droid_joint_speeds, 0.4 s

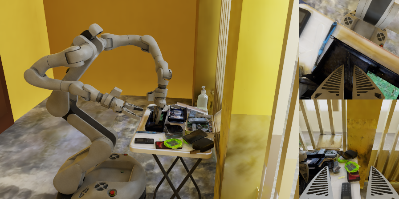R joints -127 2 9 -163 6 -18 6, 338 -256 196, 93 1 -38, 1 -100 -1, 119. L joints -43 22 119 -92 -14 0 -61, 412 -5 40, -15 -8 -99, -45 89 0, 24. Camera 544 -1769 843, -9 93 -34, 100 10 0

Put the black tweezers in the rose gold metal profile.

[0.00, 0.00, 0.00, 0.00, 0.00, 0.00, 0.00, 0.01, -0.03, -0.07, 0.11, 0.06, -0.06, -0.04, 0.09, 0.80]
